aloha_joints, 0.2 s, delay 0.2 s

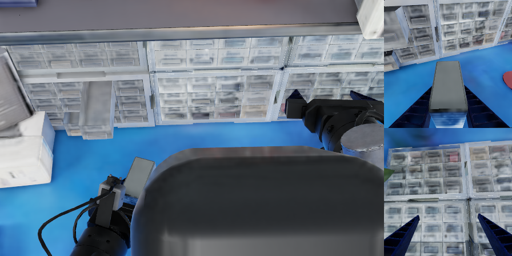R joints -86 -80 98 -130 170 -65 21, 508 -252 240, 83 -6 -56, 7 100 0, 103. L joints 9 20 -23 -109 -17 12 62, 419 113 78, 91 -33 -25, -34 -94 0, 45. Camera -24 21 944, 55 -2 -83, -4 -100 0
[0.165, 0.344, -0.400, -1.907, -0.297, 0.209, 1.074, 0.44, -1.506, -1.400, 1.707, -2.264, 2.973, -1.129, 0.371, 0.99]

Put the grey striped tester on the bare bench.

[0.160, 0.340, -0.398, -1.866, -0.299, 0.175, 1.072, 0.66, -1.506, -1.400, 1.707, -2.264, 2.973, -1.129, 0.371, 1.00]
